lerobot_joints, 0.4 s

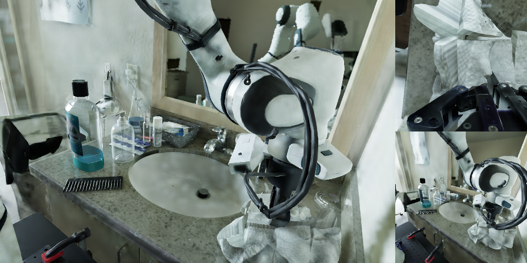R joints -19 2 -22 -137 -2 140 35, 368 -333 76, -1 -2 -100, 97 23 -2, 10. Camera -37 -360 427, 80 45 -39, 52 -85 10
{"j1.pos": -19.3, "j2.pos": 2.4, "j3.pos": -22.3, "j4.pos": -137.5, "j5.pos": -1.7, "j6.pos": 140.5, "j7.pos": 34.8, "grip.pos": 11}

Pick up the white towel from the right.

{"j1.pos": -19.3, "j2.pos": 2.1, "j3.pos": -22.3, "j4.pos": -138.2, "j5.pos": 0.3, "j6.pos": 140.4, "j7.pos": 33.7, "grip.pos": 0}
